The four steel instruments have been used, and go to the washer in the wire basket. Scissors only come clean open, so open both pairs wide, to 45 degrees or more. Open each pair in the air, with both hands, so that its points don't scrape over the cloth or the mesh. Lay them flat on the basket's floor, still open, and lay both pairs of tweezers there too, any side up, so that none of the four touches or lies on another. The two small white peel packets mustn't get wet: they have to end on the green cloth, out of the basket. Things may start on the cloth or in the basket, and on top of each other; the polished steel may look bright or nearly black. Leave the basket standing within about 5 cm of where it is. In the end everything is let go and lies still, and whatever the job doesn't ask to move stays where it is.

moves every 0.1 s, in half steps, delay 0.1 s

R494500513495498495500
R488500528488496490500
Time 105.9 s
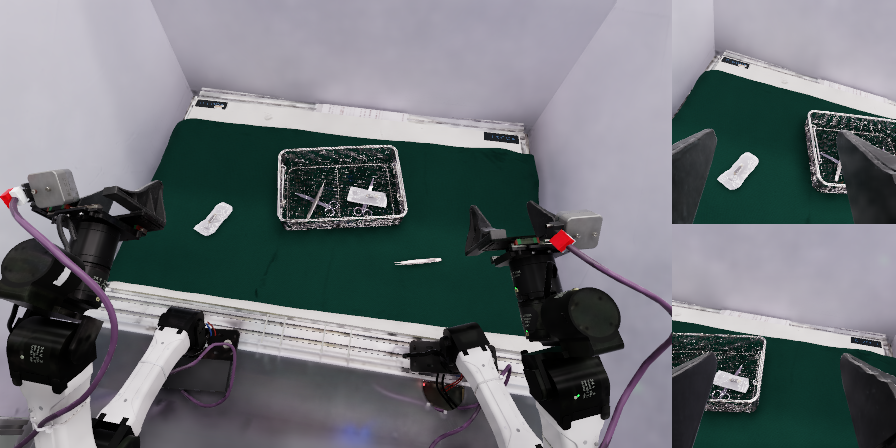C561 R561628326491481598599494508086 L416626335493495600597477506086

R479500546481492483500
R474496555478490477500
R467496560478486473500
R461496563477482469500
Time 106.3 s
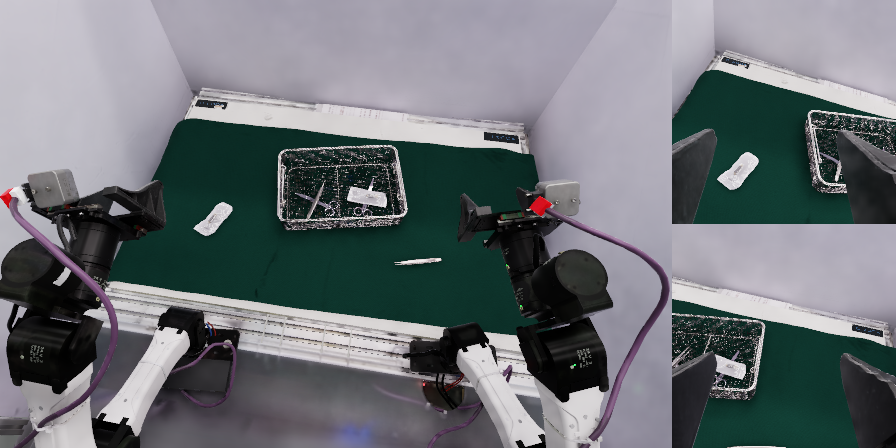C561 R558630336487496599598487513086 L416626335493495600597477506086

R459500565477480467500
R456502567477478467500
R465502548484482474500
R464504544484480476500
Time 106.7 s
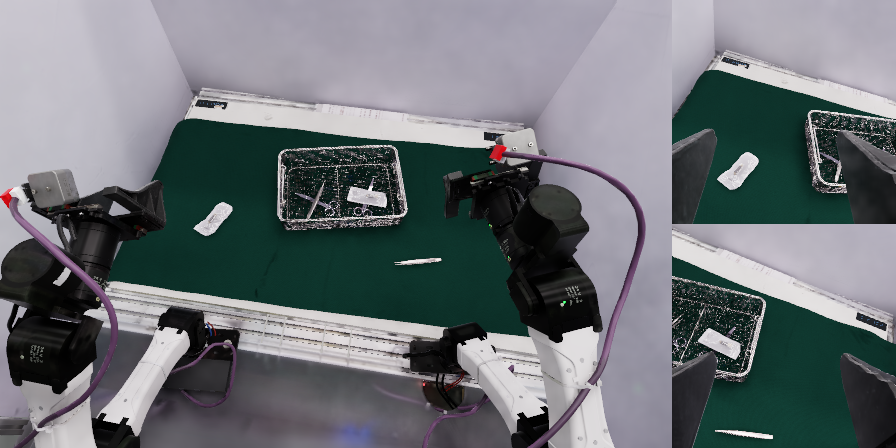C561 R553634348480515597594475523086 L416626335493495600597477506086

R464502542484478476500
R469494537489480479500
R464500544489478479500
R461516548485478478500
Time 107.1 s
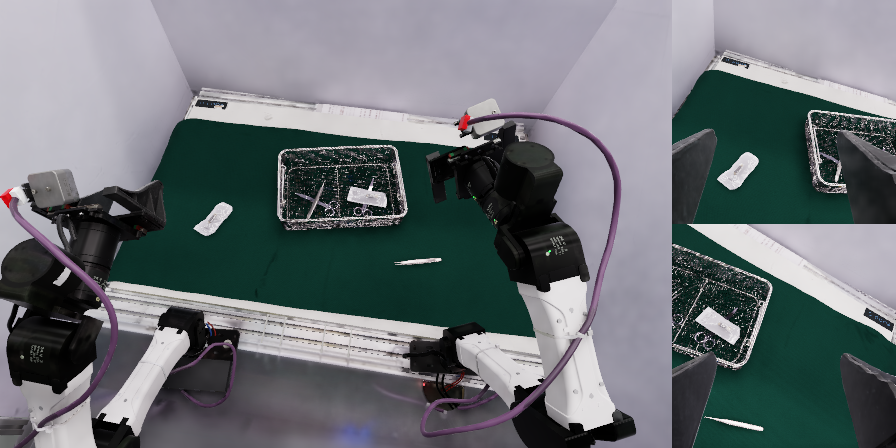C561 R549638357475529592589469533086 L416626335493495600597477506086

R462512542487478482500
R460508543489476481500
R460512543487476482500
R458512541489476483500
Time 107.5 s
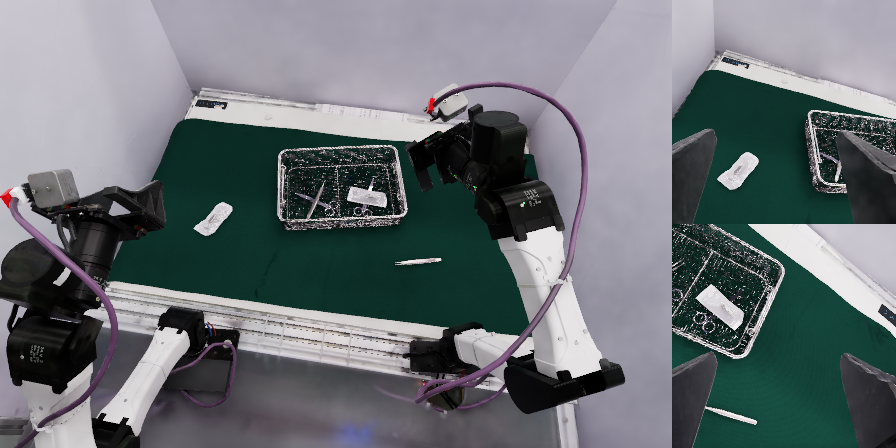C561 R545644366471543585582466545086 L416626335493495600597477506086

R456522545487474484500
R458528543485474484500
R458524541488474486500
R456528541488472486492
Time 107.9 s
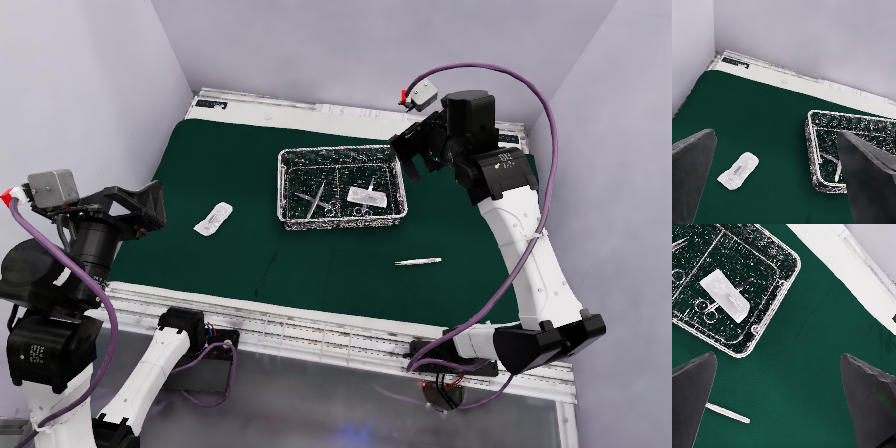C561 R540652375468556576575466557086 L416626335493495600597477506086

R453534538486472486492
R453534540486472486494
R453538538486472488500
R455544533484472488500
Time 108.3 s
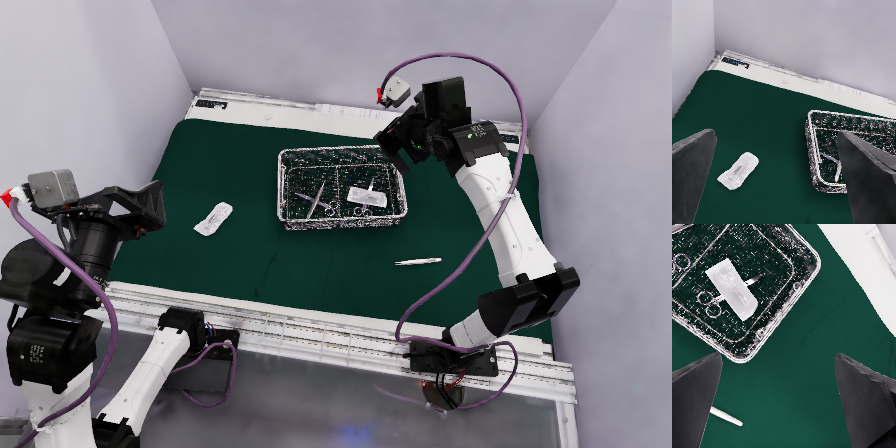C561 R534661382465567565565467568079 L416626335493495600597477506086

R456548531484470490500
R454548529484470490493
R454552527485470492493
R453552525485470492495
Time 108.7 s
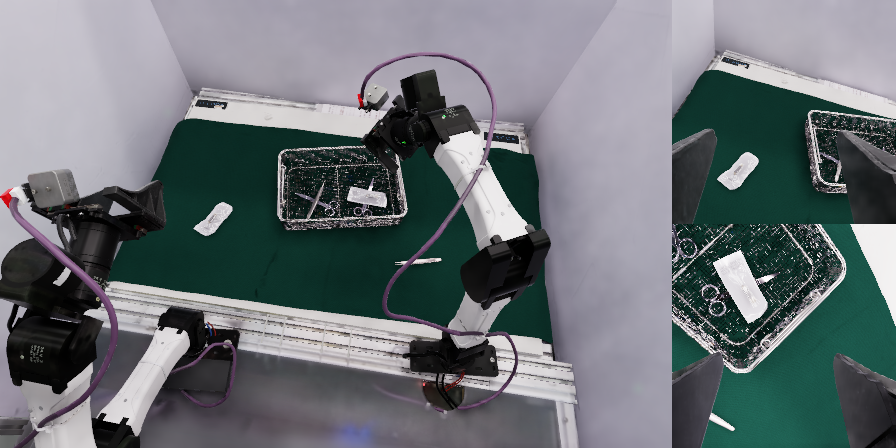C561 R530673389463576553555472579072 L416626335493496600597477506086

R455554521485470494495
R456556517485472494495
R458558515483472495500
R457560511483472496500
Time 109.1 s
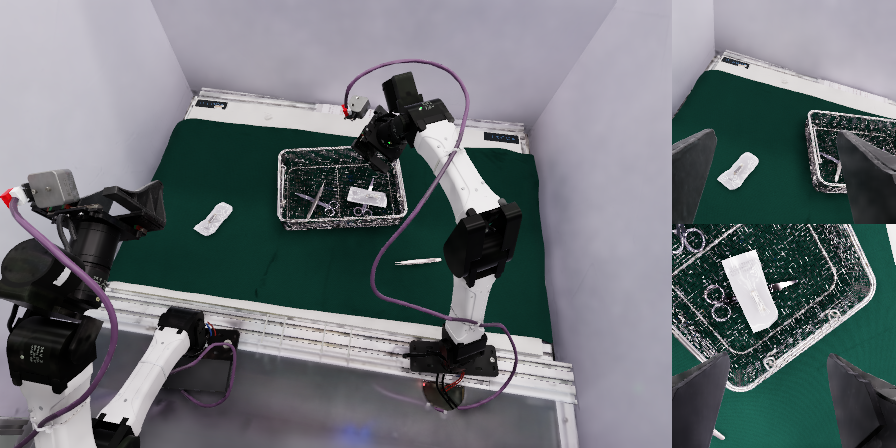C561 R526684393462583542546478586068 L416626335493496600597477506086

R457560511484472498500
R460562504484472498500
R460562502484472498500
R462558500484474500500
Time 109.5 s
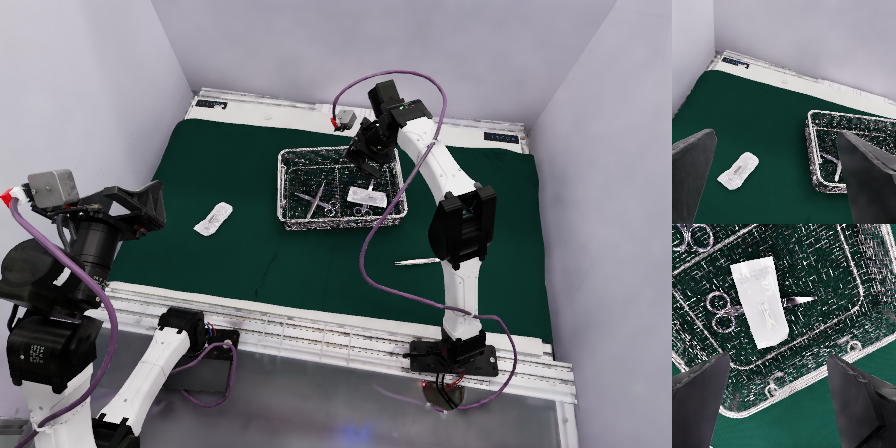C561 R521699397462588527536487593068 L416626335493496600597477506086

R465546495486476502500
R471534492488478502500
R472522492490482503500
R474514492493484505500
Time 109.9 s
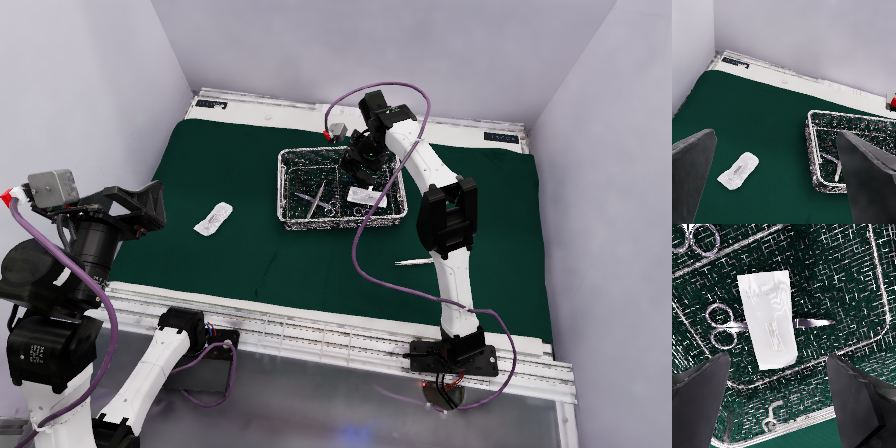C561 R519709398462591517528494596068 L416626335493496600597477506086

R476510489493486505500
R480506489493486505500
R480502491495488505500
R480500491495488505500
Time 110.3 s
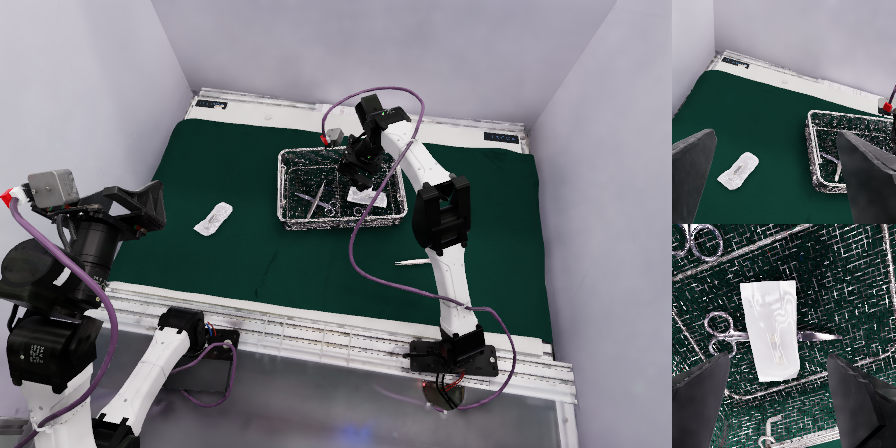C561 R518713398461591513525497597068 L416626335493496600597477506086

R480500489495490505500
R480500489495490505500
R480500487495490505500
R482494489497490505500
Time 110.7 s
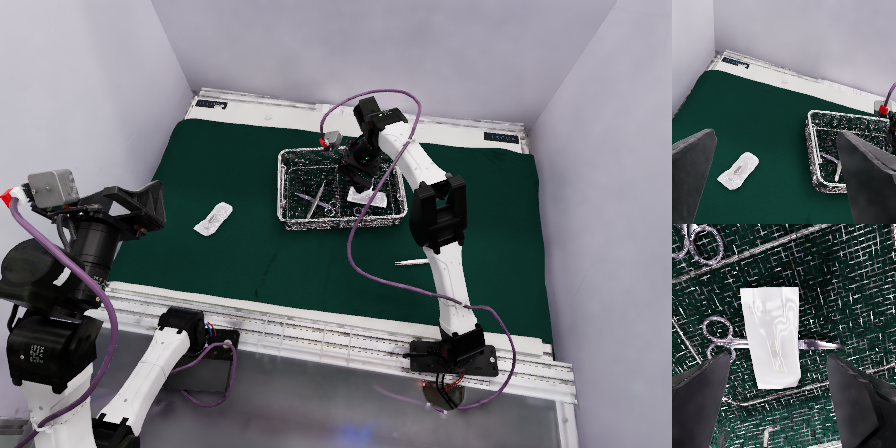C561 R517715398462592510523499597068 L416626335493496600597477506086

R482488491497492507500
R484484490499492506500
R484482490499494506500
R486484490499494506500
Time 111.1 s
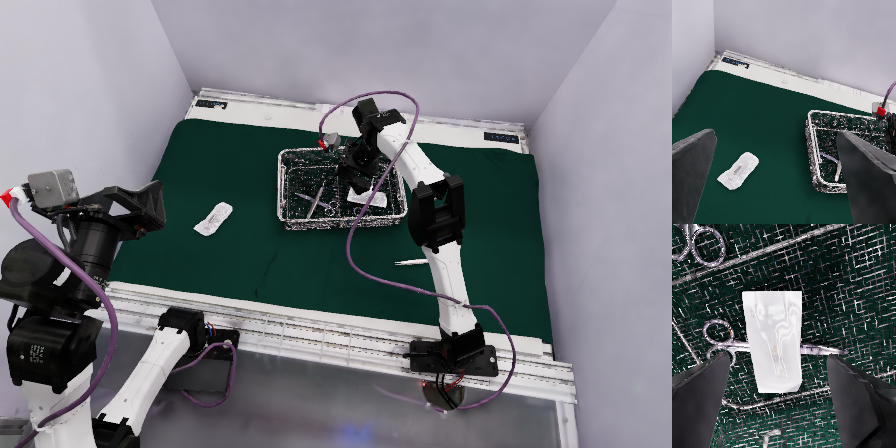C561 R517716398462592509522499598068 L416626335493496600597477506086

R486482490499494506500
R487484492499494504500
R491484493
R493488497
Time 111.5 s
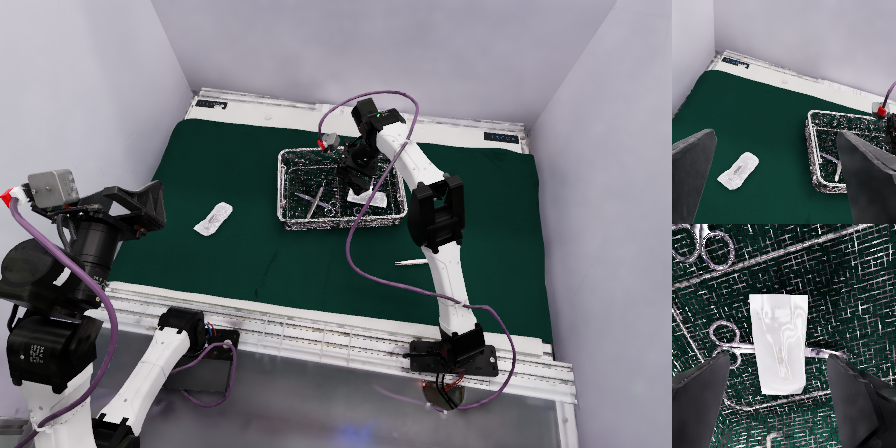C561 R515715397460591508520500598068 L416626335493496600597477506086

hold
hold
hold
hold
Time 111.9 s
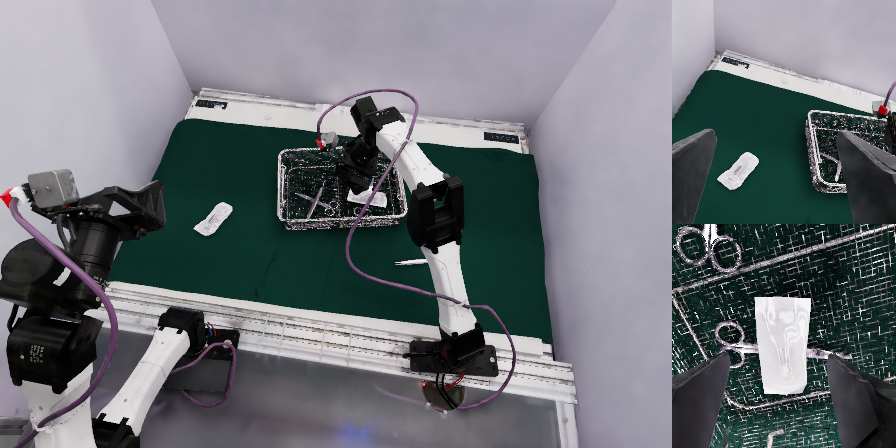C561 R515714396459591507519501598068 L416626335493496600597477506086

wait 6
R501510504500500500494
R497518505500500500494
R495528505500500500495
R493538507
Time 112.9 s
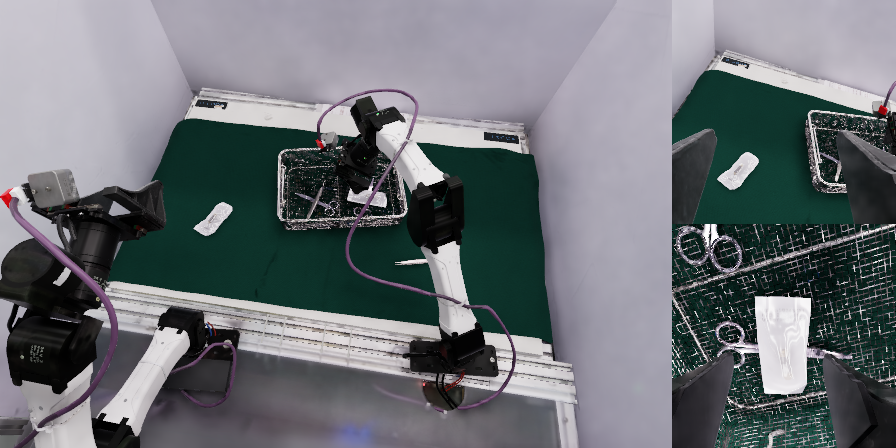C561 R515714397459591508519500598062 L416626335493496600597478506086

R493552505
R493558505
R492558503
R493552505
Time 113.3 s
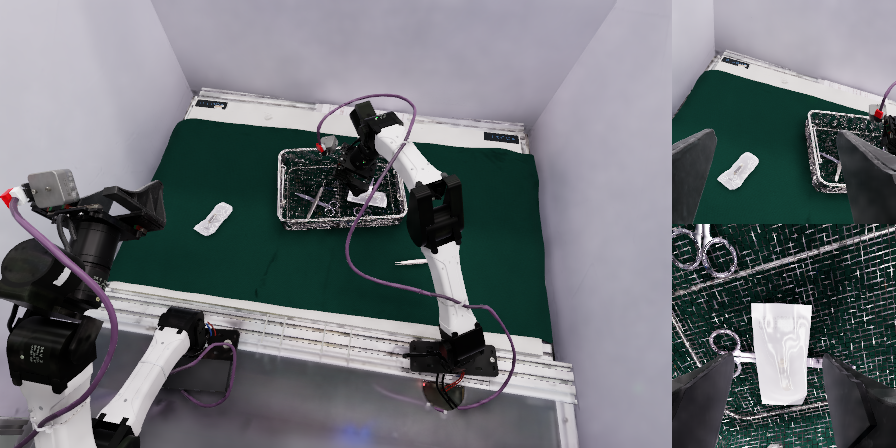C561 R515719397459591507519501598062 L416626335493496600597478506086

R495540505
R495534507
R495534505
R496534503
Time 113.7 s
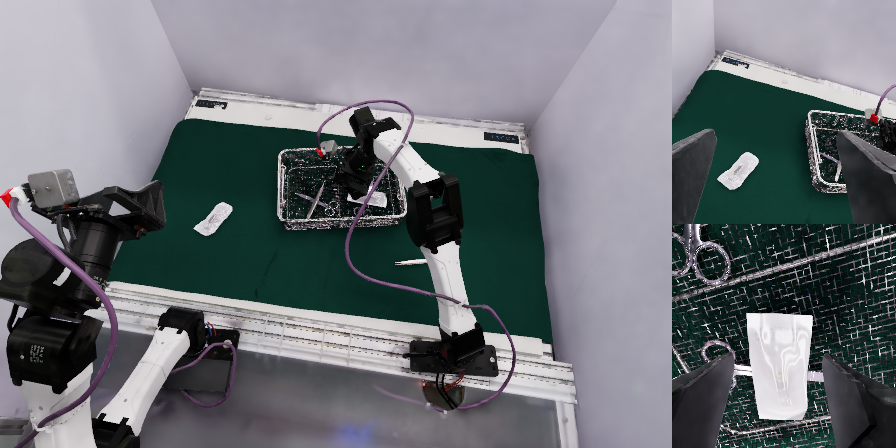C561 R514723397459591507518500598062 L416626335493496600597478506086

R496536501
R496536501
R496532501
R498532498
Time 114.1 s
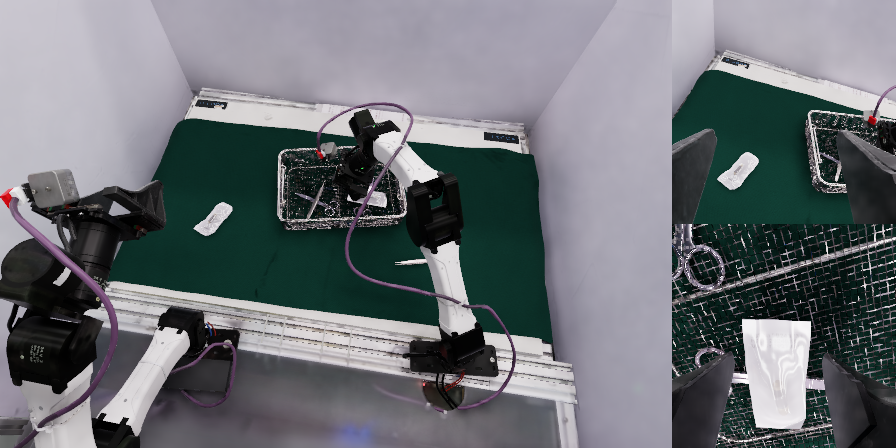C561 R514725397459591508518500598062 L416626335493496600597478506086

R498530498
R498528498
R498524498
R498520498
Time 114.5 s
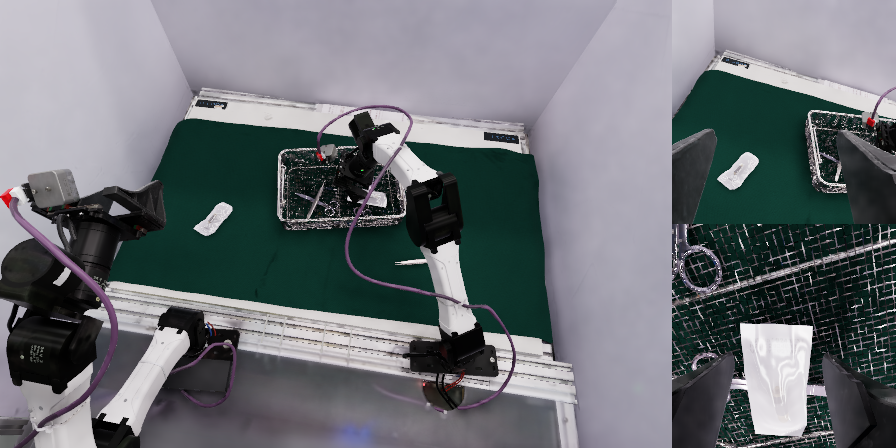C561 R514727398459591508518500598062 L416626335493496600597478506086

R498520498
R497520496
R499518496
R500512498
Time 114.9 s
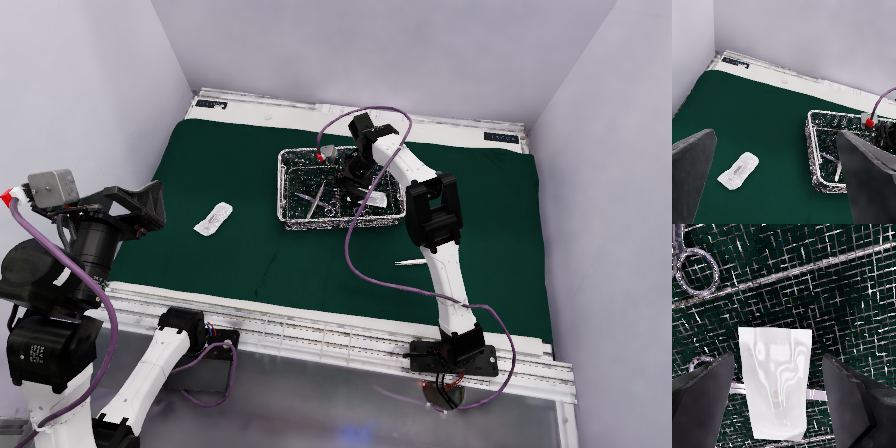C561 R514728397459591507518500598062 L416626335493496600597478506086

R500504500
hold
hold
R500502500
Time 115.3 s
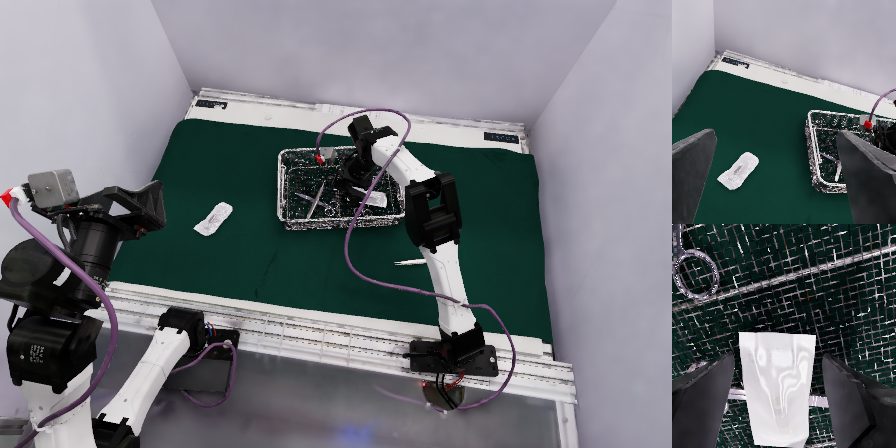C561 R514729397459591507518500598062 L416626335493496600597478506086

R502506500
R502506500
R502506500
R502506498
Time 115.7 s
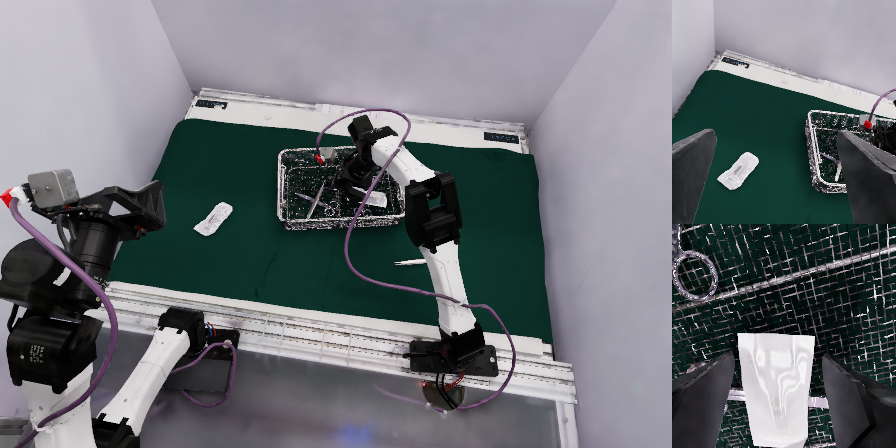C561 R514729397459591508518500598061 L416626335493496600597478506086

R502506500
R502506500
R502506500
R502506500
R502506498
R502506498
R502506498
R502506498
R502506498
R502504498
R502504498500498500495
R502504498500498500495
R502504498500498500492
R501504494498498500492
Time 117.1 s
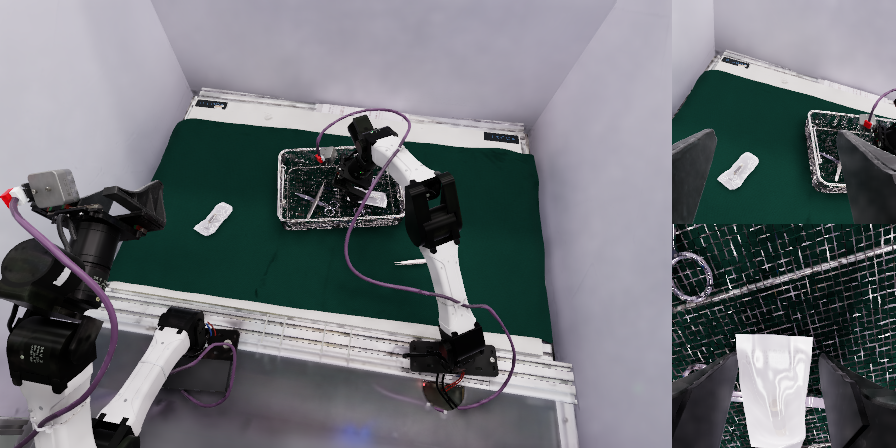C561 R514729398459591509519499598055 L416626335493496600597478506086

R501504494498498500492
R500504490496498501492
R500504490496498501492
R500504490496498501495
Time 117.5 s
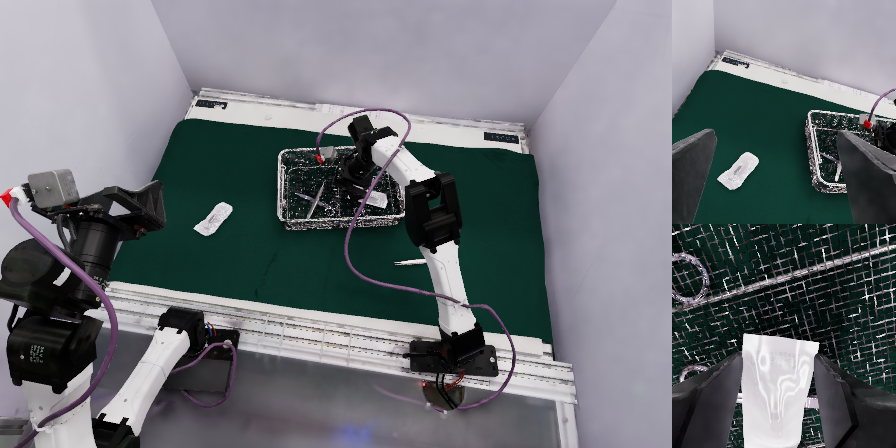C561 R514729399459591510519498598049 L416626335493496600597478506086

R500504490496498501495
R498494490496498501506
R497484490
R491472491
R487460492
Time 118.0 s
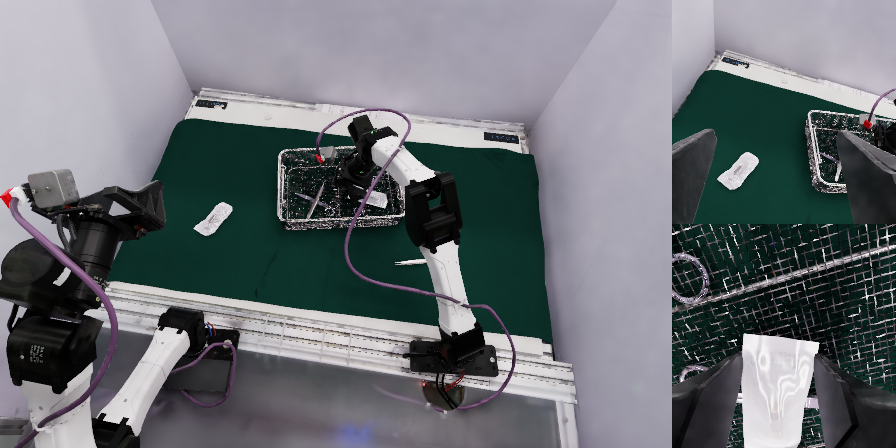C561 R514729398459591509519498598049 L416626335493496600597478506086

R483444493
R479428497
R485414496
R491408493
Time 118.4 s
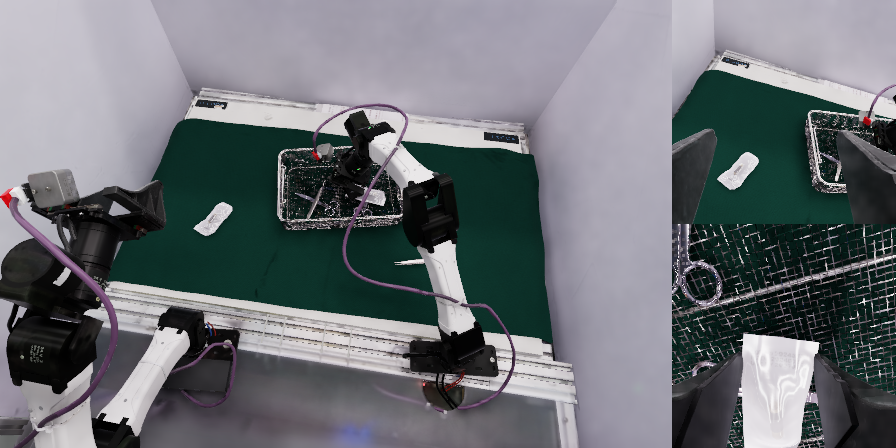C561 R511724399459591509517498598049 L416626335493496600597478506086

R498406486
R502408484
R503432479494500499500
R505456477492500499500
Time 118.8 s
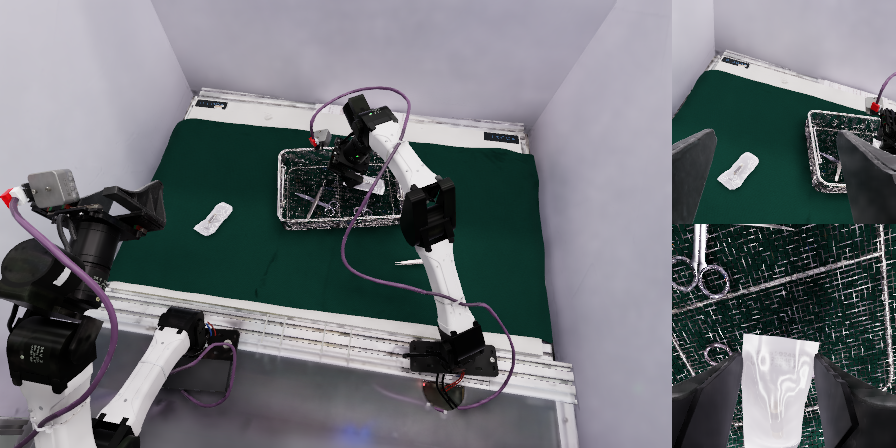C561 R510712401458590511518496598049 L416626335493496600597478506086

R506478475491500497500
R503484481494500499500
R498478488
R497474492
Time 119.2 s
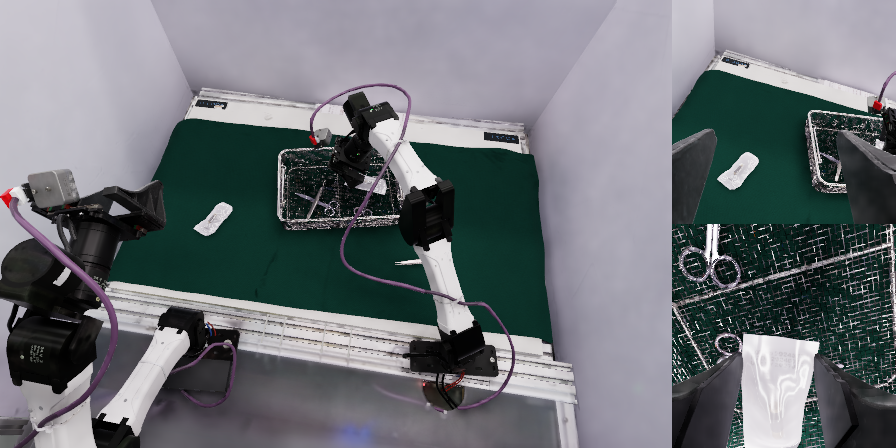C561 R511712398460591507518500598049 L416626335493496600597478506086

R497476494
R498482498
R498488498
R498490500
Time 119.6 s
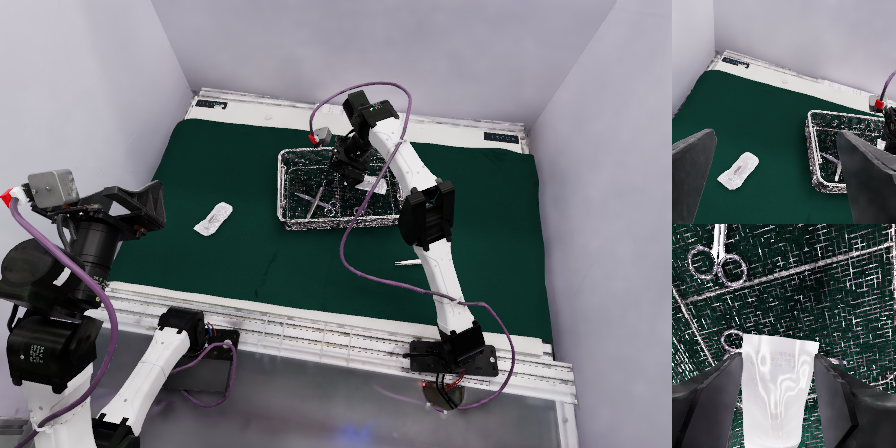C561 R511710397460591507518501598049 L416626335493496600597478506086

R498492502
hold
hold
R491494483500506498500
R481488467499512496500
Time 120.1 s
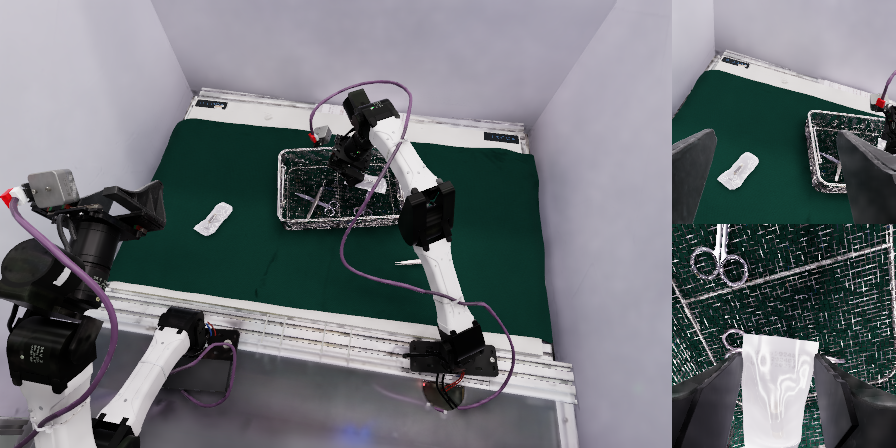C561 R511709397459591507518501598049 L416626335493496600597478506086

R469482442499520494500
R460464435507526495500
R470456460514524498500
R478460465516530498500
